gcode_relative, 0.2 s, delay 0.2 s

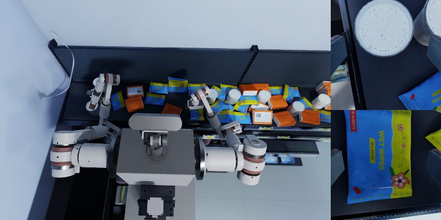R 410 -228 44, 31 -20 -93, 0 -98 21, 78. L 393 416 118, 8 42 -91, 98 -18 0, 77. Camera -198 -33 1171, 47 1 -88, 3 -100 0

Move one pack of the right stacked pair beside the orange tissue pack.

T1 G91 G1 X45.0 Y8.4 Z18.1 A4.1 B-8.2 C0.8 S6.4
T2 G91 G1 X0.0 Y0.0 Z0.0 A0.0 B0.0 C0.0 S78.2
